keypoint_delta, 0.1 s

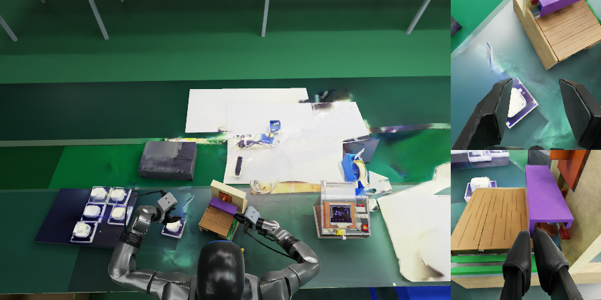R 33 1073 404, -87 27 40, 42 0 91, 4. L -203 992 386, 54 77 34, 61 -8 -79, 45. Camera 1178, -1 82 57, 100 1 0

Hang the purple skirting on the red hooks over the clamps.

R502503506503502503499502495 L500500500503500497497500504
